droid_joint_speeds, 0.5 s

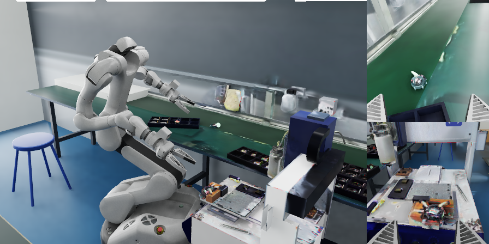R joints -108 6 7 -148 4 -45 -3, 473 -305 85, 89 -14 -44, -17 -98 -4, 80. L joints 157 -10 -39 -167 -21 24 -16, 248 392 138, 81 12 -57, 4 -99 -15, 119. Camera 921 -1608 806, -32 88 -34, 94 34 0

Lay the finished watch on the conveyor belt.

[0.35, -0.01, 0.00, 0.36, 0.07, -0.02, -0.21, 0.43, 0.48, -0.08, -0.78, 0.01, 0.16, -0.15, -0.33, 0.01]
